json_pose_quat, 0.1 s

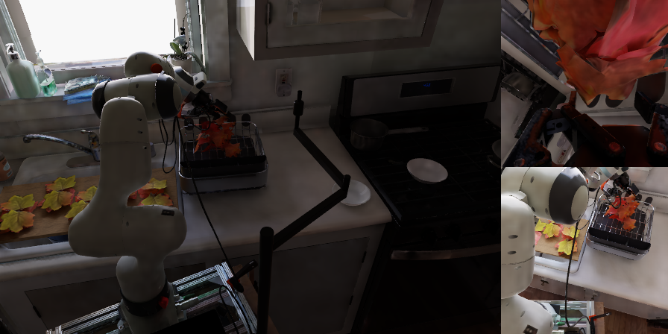R 615 -485 155, -13 -70 -71, 85 29 -44, 76. Camera -635 10 936, 71 -35 -61, -44 -90 1
{"arm": {"position": [0.615, -0.485, 0.155], "rotation": [0.133, 0.475, 0.792, -0.360], "gripper": 0.076}}

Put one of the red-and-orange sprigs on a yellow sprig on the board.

{"arm": {"position": [0.616, -0.485, 0.155], "rotation": [0.132, 0.474, 0.793, -0.360], "gripper": 0.046}}
